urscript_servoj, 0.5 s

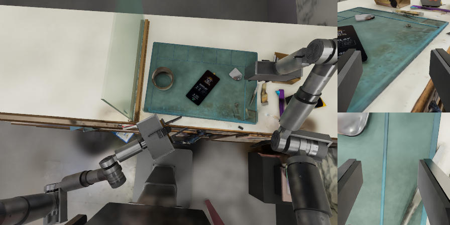R joints 152 -79 -93 -80 13 131 0, 547 -355 330, 17 0 -99, 3 -100 0, 32. L joints -80 -86 164 -121 30 34 -19, 342 -67 326, 53 -84 -15, -85 -53 -1, 40. Camera 250 -24 997, 20 1 -98, 8 -100 0
servoj([2.6496, -1.3751, -1.6292, -1.3911, 0.2254, 2.2919, 0.0052]) # right
rq_move(153) # right
servoj([-1.4015, -1.4995, 2.8541, -2.1048, 0.5280, 0.5964, -0.3400]) # left
rq_move(127) # left

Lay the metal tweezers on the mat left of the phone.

servoj([2.5467, -1.3732, -1.5661, -1.5291, 0.1038, 2.3376, 0.2590]) # right
rq_move(157) # right
servoj([-1.4022, -1.5066, 2.8548, -2.1068, 0.5279, 0.5970, -0.3420]) # left
rq_move(126) # left
